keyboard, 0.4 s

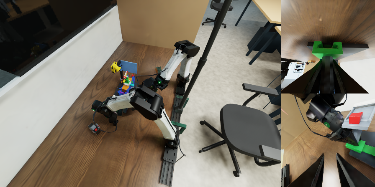R -50 658 403, -74 42 -53, -39 38 84, 29. L -150 731 449, 13 76 64, -98 -1 22, 23. Camera 782, 0 79 62, 100 0 0

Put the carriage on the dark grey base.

R> x1 L> a8 s17 k3 q2 j2 x4
